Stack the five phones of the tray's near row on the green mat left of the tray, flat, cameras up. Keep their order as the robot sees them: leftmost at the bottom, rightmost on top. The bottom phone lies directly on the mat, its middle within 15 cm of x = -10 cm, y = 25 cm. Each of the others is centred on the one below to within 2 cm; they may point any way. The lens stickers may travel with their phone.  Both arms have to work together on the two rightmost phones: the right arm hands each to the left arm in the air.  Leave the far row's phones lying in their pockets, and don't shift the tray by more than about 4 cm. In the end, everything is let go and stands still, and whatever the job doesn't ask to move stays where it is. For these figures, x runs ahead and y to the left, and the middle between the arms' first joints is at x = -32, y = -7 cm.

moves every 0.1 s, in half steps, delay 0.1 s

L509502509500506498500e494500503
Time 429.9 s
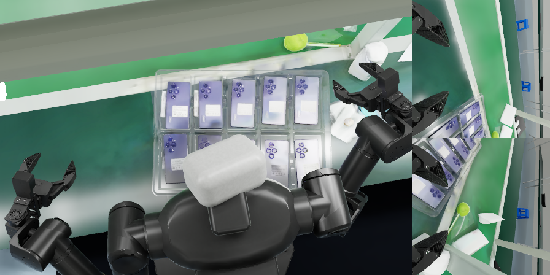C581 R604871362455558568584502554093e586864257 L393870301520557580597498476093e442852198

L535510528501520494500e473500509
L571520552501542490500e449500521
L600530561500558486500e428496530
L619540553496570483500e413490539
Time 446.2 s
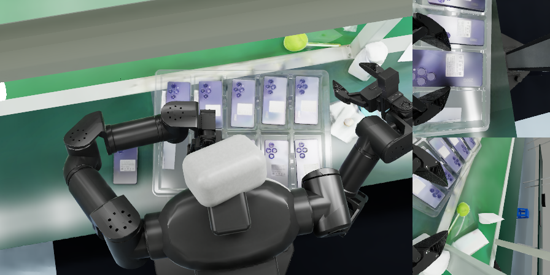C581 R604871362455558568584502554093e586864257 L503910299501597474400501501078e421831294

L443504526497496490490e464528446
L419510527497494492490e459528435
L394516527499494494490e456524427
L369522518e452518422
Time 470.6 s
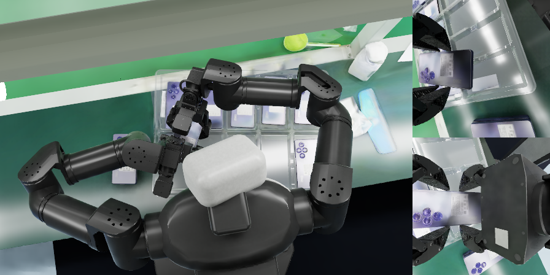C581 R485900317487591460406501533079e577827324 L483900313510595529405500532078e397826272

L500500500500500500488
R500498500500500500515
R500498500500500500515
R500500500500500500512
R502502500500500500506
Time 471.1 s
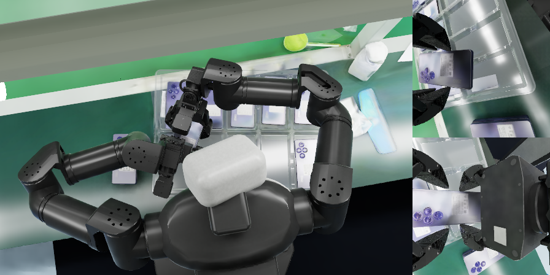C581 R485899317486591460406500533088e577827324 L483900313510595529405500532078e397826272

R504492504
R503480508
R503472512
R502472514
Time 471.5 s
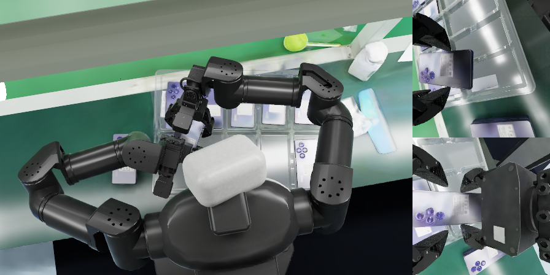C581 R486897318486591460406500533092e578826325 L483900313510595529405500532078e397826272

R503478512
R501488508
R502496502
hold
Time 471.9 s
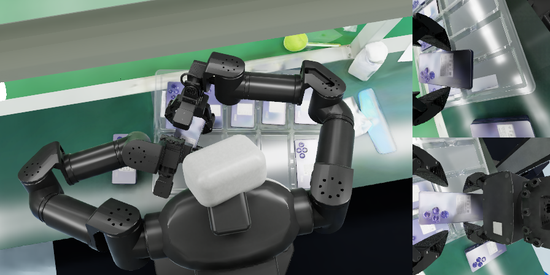C581 R486893320486591460406500533092e578824325 L483900313510595529405500532078e397826272

hold
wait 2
L486506498500498502490e493494493
L452524495500492504490e475476475
L407542486500486504490e453454449
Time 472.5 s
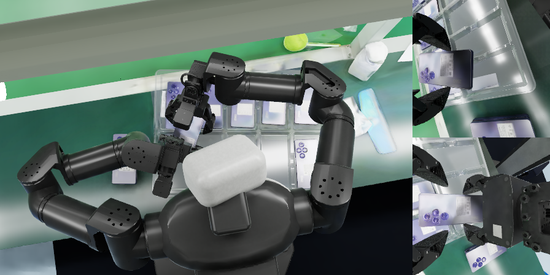C581 R486893320486591460406500533092e579824325 L481901313509595530405499531078e396824270

L366552473499480506490e438432421
L343550461499474506490e439420401
L343540446500474504490e450418388
L356528438502474502490e465420381
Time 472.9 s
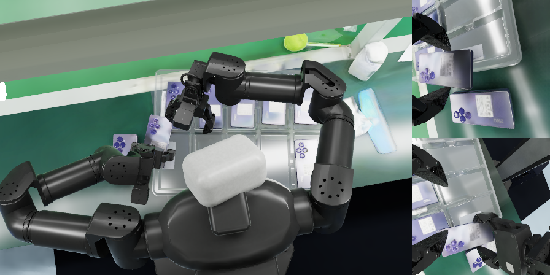C581 R486893320486591460406500533092e579824325 L456910309503595532402497517078e386812255

L382516439502476498490e480430387
L416508444502482496490e492444407
L450502462502488498490e498464441
L480500482e501486474
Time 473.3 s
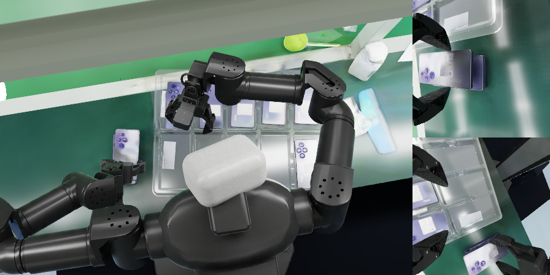C581 R486893320486591460406500533092e579824325 L434913299499594535400498503078e381800236

L499500492
hold
L502500496
hold
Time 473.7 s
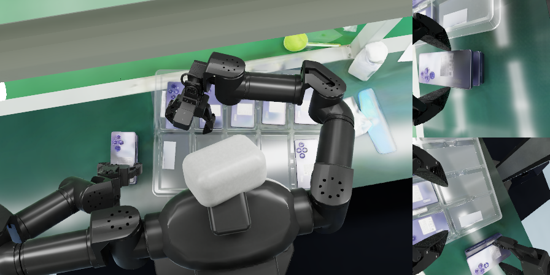C581 R486893320486591460406500533092e579824325 L433913298499594535400498501078e381798233

hold
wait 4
R509506507502498500500e504496500
R534524522510494497500e522488502
R572546540519490494500e544474505
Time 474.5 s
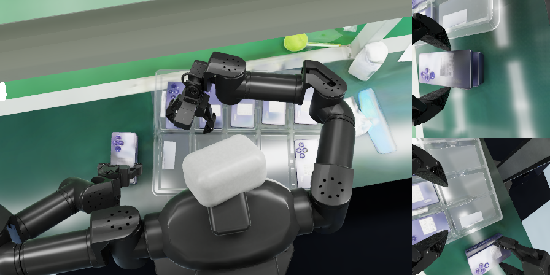C581 R488894321487591462405500532092e580823326 L433913298499594535400498501078e381798233

R613562551523484492500e566462501
R653570553523478490500e585452497
R684570542519476488500e596444488
R707564521511476487500e603438477
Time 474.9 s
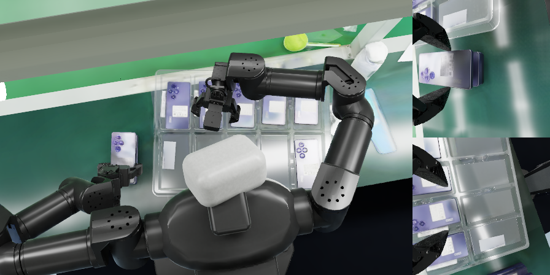C581 R512906331495597475402499519092e594815325 L433913298499594535400498501078e381798233

R718554490503476488500e605438463
R720540456495480491500e602442451
R706526422485484494500e597448440
R680514397478488500500e586458435
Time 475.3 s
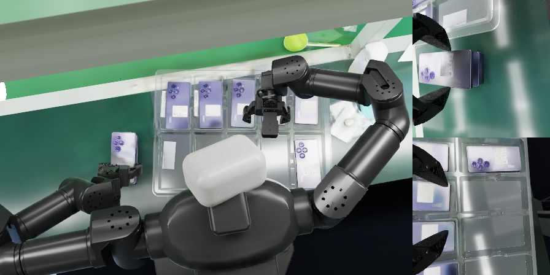C581 R554915326504597475400505502092e614804317 L433913298499594535400498501078e381798233

R645504385477492504500e572468433
R609498387479496504500e557476440
R571494407481498506500e539486454
R539494442487498505500e523494472
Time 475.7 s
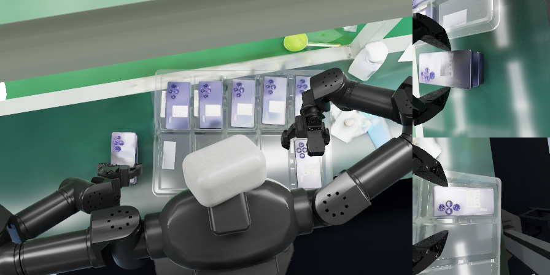C581 R581916305503592461400502496092e628798305 L433913298499594535400498501078e381798233

R517498478e509498489
R505500494
hold
hold
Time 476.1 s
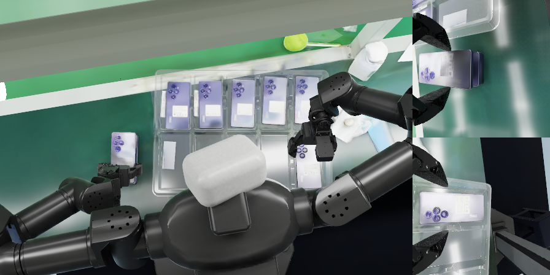C581 R584915300502591458400500496092e630797302 L433913298499594535400498501078e381798233

hold
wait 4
R500512496 L500508500
R501524494 L500514500
R503530492 L500520498
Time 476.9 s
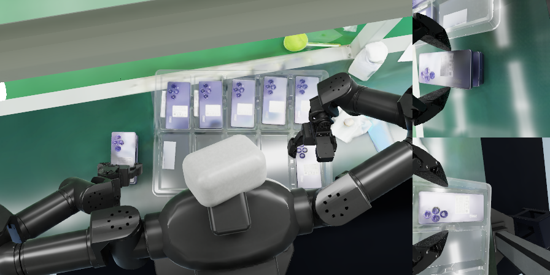C581 R584917299502591458400500496092e630797303 L433913298499594535400498501078e381798234

R505530490498502498500 L502522498
R503530490 L502520498
R503530488 L500518496
R501526488 L500514498
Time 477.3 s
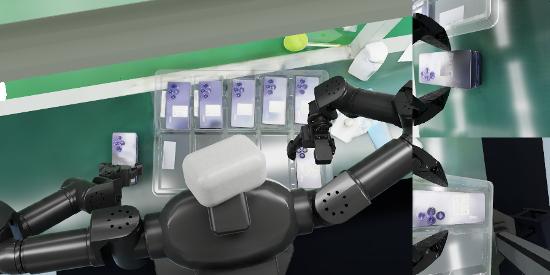C581 R585923298502591458400500496092e628800305 L433917298499594535400498501078e381800235

R501514492500500500473 L500508498498500500515
R500504496500500500473 L500504498498500500515
R502502500500500500477 L500502498500500500513
R500502498500500500487 L500502500500500500506
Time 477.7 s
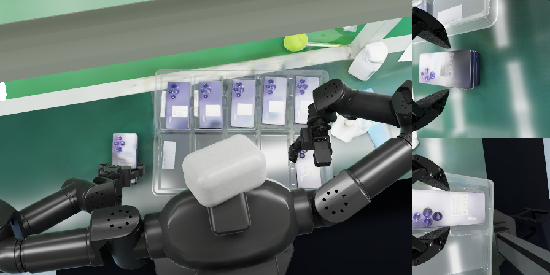C581 R585925297502591458400500496078e628801305 L433918298499594535400498501089e381801236

R500502498500500500487
R500502498500500500487 L500502496
hold
hold
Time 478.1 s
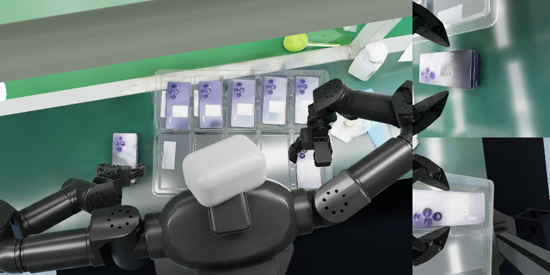C581 R585925297502591458400500496078e628801305 L433918298499594535400499501092e381801236

R500494500 L500490500
R500486500 L500476500
R500480500 L498468504
R498478500 L497466506
R498478500 L497466506
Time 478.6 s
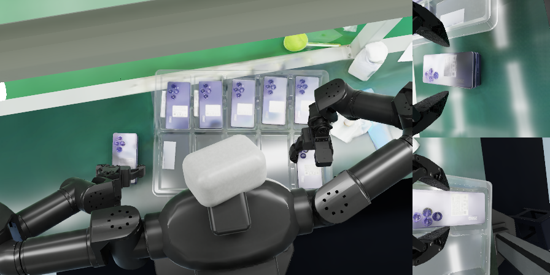C581 R585923297502591458400500496079e629800304 L434914297499594534400499501092e381799234

R496482502 L497472506
R496482502 L497472506
R498480502 L498470504
R498478502 L497466506
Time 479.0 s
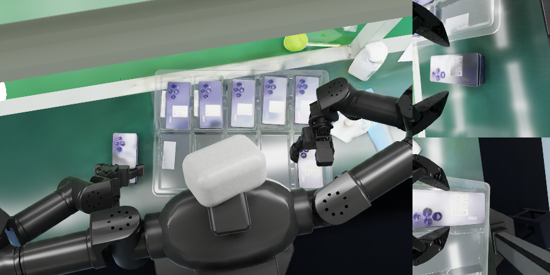C581 R585920297502591458400500496079e630799302 L434909297499594534400499501092e381796232

R498480502 L497466506
R498480500 L497466506
R498482500 L498472504
R496488500 L498484504
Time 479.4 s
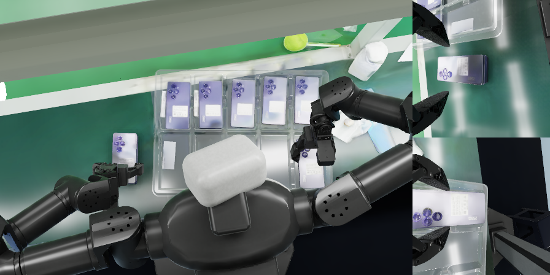C581 R585916297502591458400500496079e632797300 L434903297500594534400499501092e382794229

R496494502 L498494504
L498498504
L498498504
hold
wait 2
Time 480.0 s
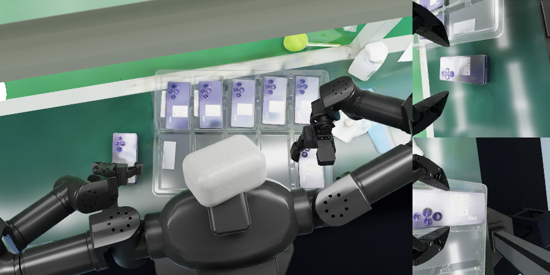C581 R585915297502591458400500497079e632797300 L433902298499594535400499501092e382793228

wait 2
R493500505e495500506
R475502523502504500490e485500523
R448502549504508498490e467500545
R420502570504512500490e449500565
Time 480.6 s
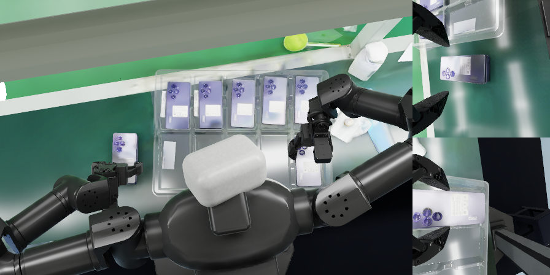C581 R581915300501591458400500498079e629797303 L433902298499594535400499501092e382793228

R392502585504512500490e429502579
R368502588506514501490e410504585
R342500581506516501490e394504583
R325496569504518500490e381506577
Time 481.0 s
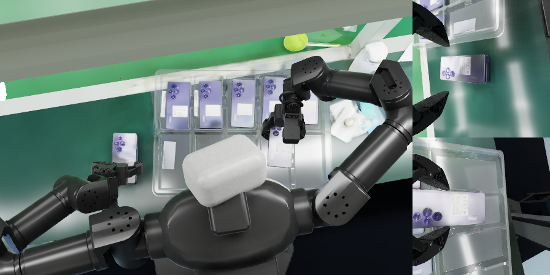C581 R557915316496592461400500509079e614797318 L433902298499594535400499501092e382793228

R313494554502516502490e368506566
R307490533500516502490e363508553
R312488511500516502490e367508538
R324488491498514502490e375508522
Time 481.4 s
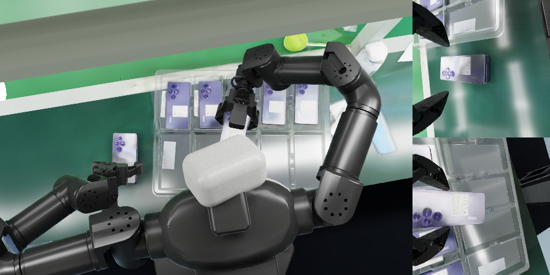C581 R519913326491592462403499523079e588798331 L433902298499594535400499501092e382793228

R344488477496512502490e384508511
R373488470496510502490e403506503
R407490472496508500490e430504498
R444494482e458504497
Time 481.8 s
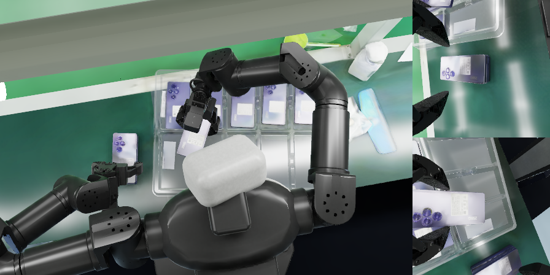C581 R490910321487591460405500531079e567799334 L433902298499594535400499501092e382793228

R478498496e484502498
R496500502
hold
hold
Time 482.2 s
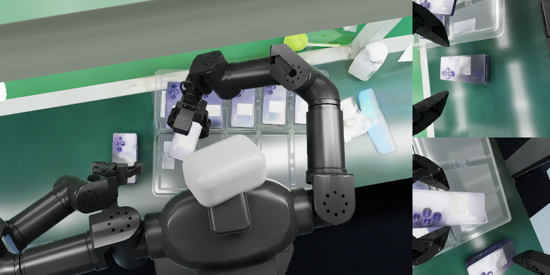C581 R485910319487591460405500532079e562799333 L433902298499594535400499501092e382793228

hold
L508502503e499504506
L525506513500504498500e497516526
L553510526499508494500e496532552
L576512537499512494500e498548576
L596512543499516494500e505556597
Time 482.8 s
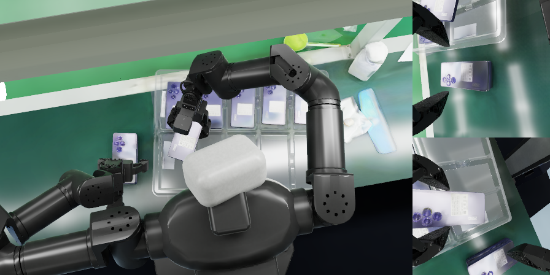C581 R485910319487591460405500532079e562799333 L440903301502594534400500505092e381797235

L612512543497518494500e514558614
L616510539498520498500e526554626
L619504533498522500500e539550625
L616502523498522500500e547540618
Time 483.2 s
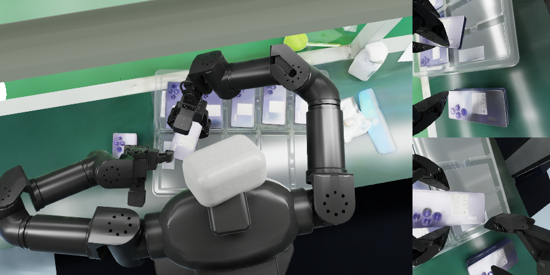C581 R485910319487591460405500532079e562799333 L458905309507594532401502515092e384807254

L604498520500522502500e553530606
L587496510500518504500e550522590
L566496505500514502500e543514567
L542498501500510502500e528508539
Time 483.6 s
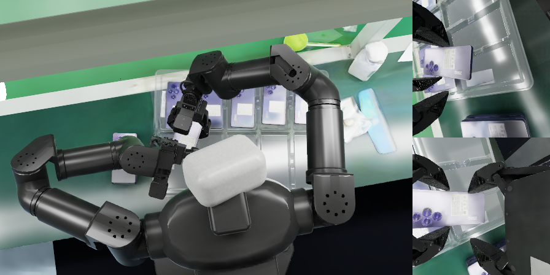C581 R485910319487591460405500532079e562799333 L480904313510595530404501529092e394814277

L516500500e512504515
L506502499
hold
hold
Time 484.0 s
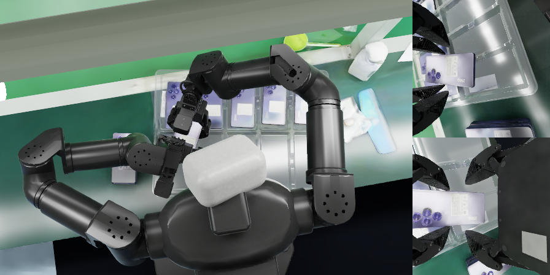C581 R485910319487591460405500532079e562799333 L483904313510595530405500532092e397815281

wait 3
R501492494
R500482486
R498478486
R499476494e520500500
R500474500e524504501
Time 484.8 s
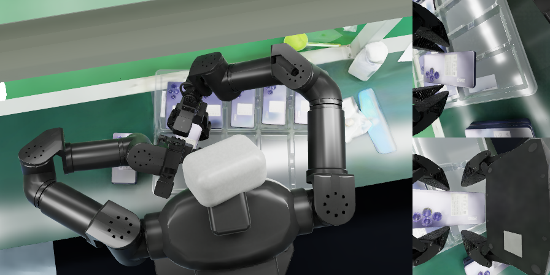C581 R485907317487591460405501532079e563798334 L483904313510595530405500532092e397815281

R496482496
R497492494
hold
hold
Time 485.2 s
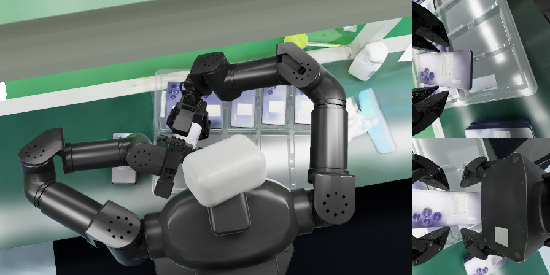C581 R485904317487591460405500533079e566798334 L483904313510595530405500532092e397815281

hold
L500500500500500500473
L500500500500500500473
L500500500500500500477
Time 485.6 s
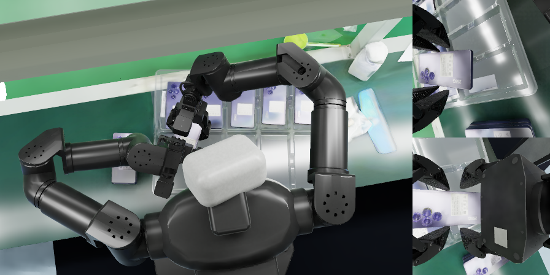C581 R485904317487591460405500532079e566798334 L483904313510595530405500532089e397815281

L500500500500500500488
L500500500500500500488
L500500500500500500488
R500500502500500500515
R500498502500500500515
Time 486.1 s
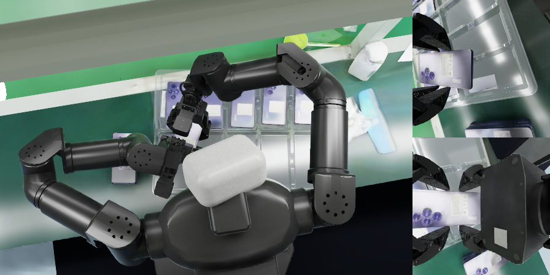C581 R485904317487591460405500532079e566798334 L483904313510595530405500532078e397815281

R500498500500500500513
R500500500500500500506
R504490504
R505480511
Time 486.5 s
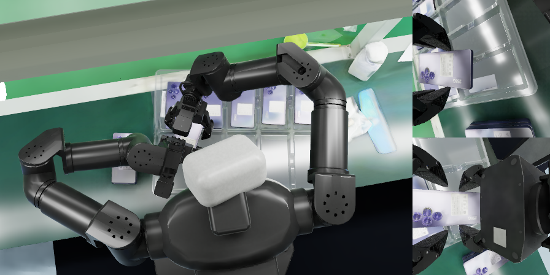C581 R485903317487591460405500532092e566798334 L483904313510595530405500532078e397815281

R502472514e520500500
R503472512e522502500
R501478506
R500490502
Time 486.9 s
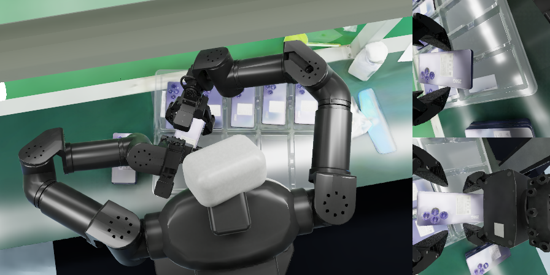C581 R486898320487591460405500532092e569797334 L483904313510595530405500532078e397815281

hold
hold
hold
L490502499e493496491
L464508500500494500490e479490474
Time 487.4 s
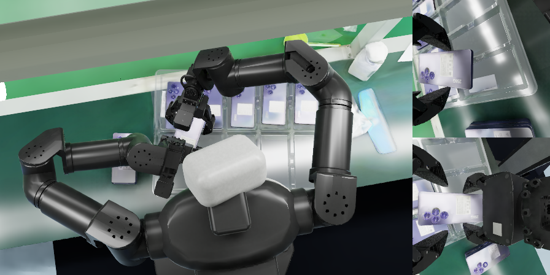C581 R486898320487591460405500532092e570797334 L483904313510595529405500532078e396815280

L428516498500488500490e462480447
L400520493502482502490e450472424
L377520482502480504490e446466402
L371518470502478502490e448460386
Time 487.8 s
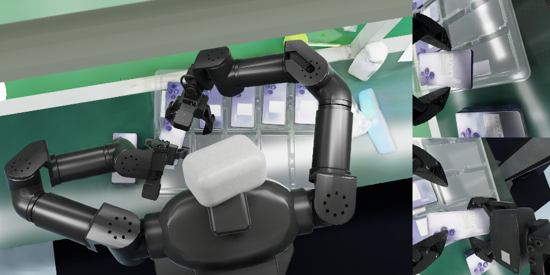C581 R486898320487591460405500532092e570797334 L472907313508595531403500526078e391812272

L370514459502476502490e457456377
L379510450500476500490e469456376
L395504450502478500490e483458381
L413502452502482502490e493464399
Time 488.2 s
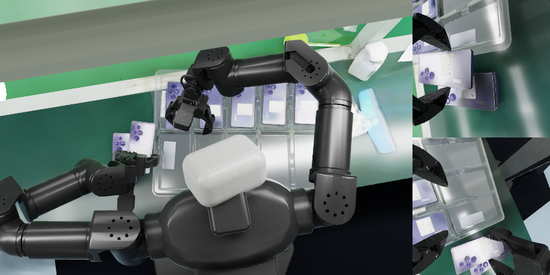C581 R486898320487591460405500532092e570797334 L444910304502594533400499510078e382803246

L438500459500486500490e501470422
L460496476500490500490e502482450
L483496490e503492476
hold
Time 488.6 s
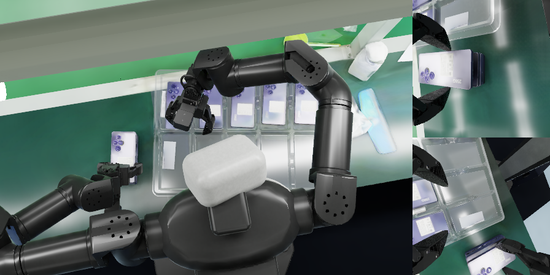C581 R486898320487591460405500532092e570797334 L433911298499594533400499501078e381798232

hold
hold
hold
L500512502
L500524502
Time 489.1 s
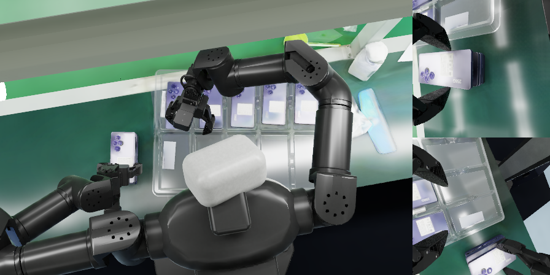C581 R486898320487591460405500532092e570797334 L433910298499594534400499501078e381798232

L500526498
L500520496
L500516498
L500512500500500500515
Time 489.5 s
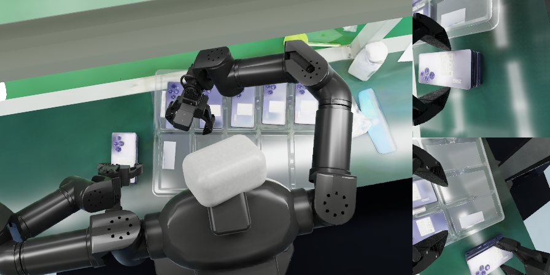C581 R486898320487591460405500532092e570797334 L433914298499594534400499501078e381799234

L500508498500500500515
L500504498500500500513
L500504498500500500507
L498490498
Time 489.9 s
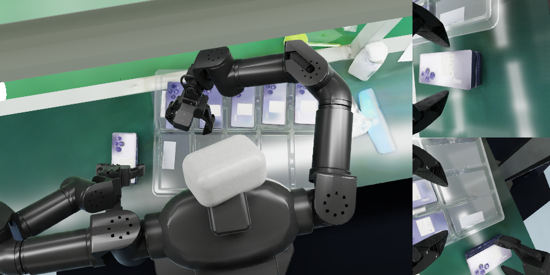C581 R486898320487591460405500532092e570797334 L433915298499594534400499501092e381799235

L498478498
L500470502
L499468506
L498468504
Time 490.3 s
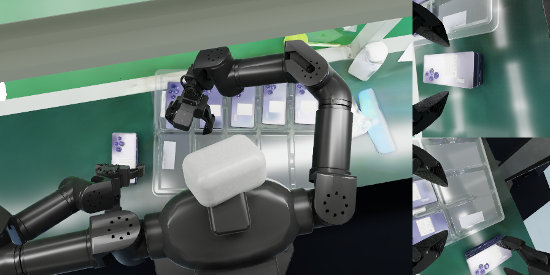C581 R486898320487591460405500532092e570797334 L434912297500594534400499502092e381798232

L498466504
L498466504
L498468504
L495478506
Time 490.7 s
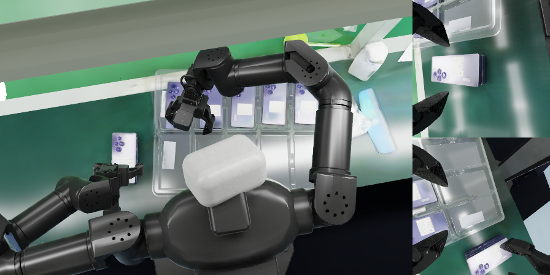C581 R486898320487591460405500532092e570797334 L434906297500594534400499502092e382796228

L497490506
L498496502
hold
hold
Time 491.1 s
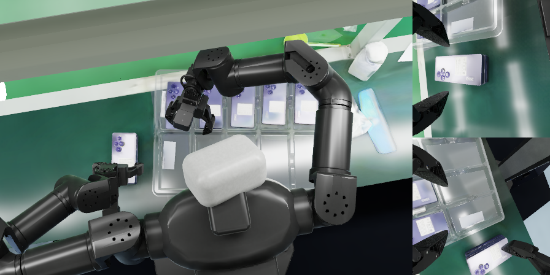C581 R486898320487591460405500532092e570797334 L434904297499594534400499501092e382795227

hold
hold
hold
hold
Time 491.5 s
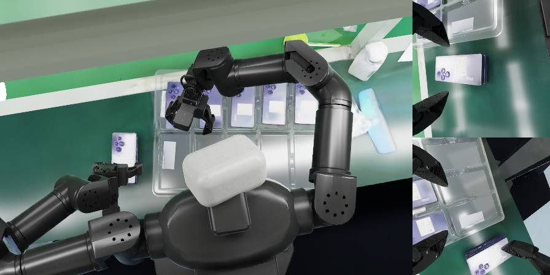C581 R486898320487591460405500532092e570797334 L433904297499594534400499501092e382795227

hold
hold
hold
hold
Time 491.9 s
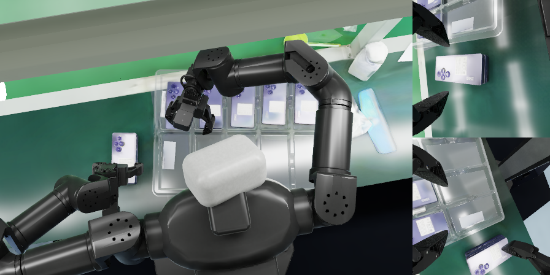C581 R486898320487591460405500532092e570797334 L433903298499594534400499501092e382795227

hold
hold
hold
hold
